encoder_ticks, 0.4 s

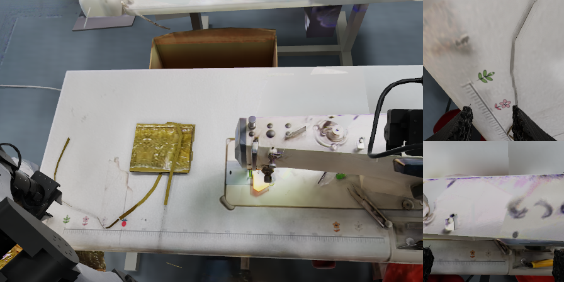R joints -14 77 99 -85 -6 -11, 272 -278 314, 45 -1 -89, -3 -100 -1, 94. L joints 47 97 68 -61 0 -15, 197 447 77, -2 -1 -100, 88 -48 -1, 33. Camera 0 -6 864, 42 10 -90, 5 -99 -9
1892,2929,3176,1080,1985,1922,94,2586,3154,2821,1350,2042,1880,33

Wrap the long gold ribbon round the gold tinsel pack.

1892,2929,3176,1080,1985,1922,94,2589,3172,2839,1359,2045,1888,34
